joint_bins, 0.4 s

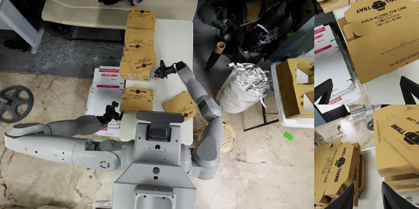R joints -47 -21 59 55 -36 -14 68, 652 53 181, -16 91 -39, 94 2 -33, 37. L joints -46 95 -12 -130 71 -3 -26, 339 309 172, 64 -28 -71, -40 -92 0, 90. Camera -5 6 1470, 30 1 -95, 8 -100 1

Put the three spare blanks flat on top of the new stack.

143 129 105 124 100 111 106 103 151 140 98 126 128 106 130 255
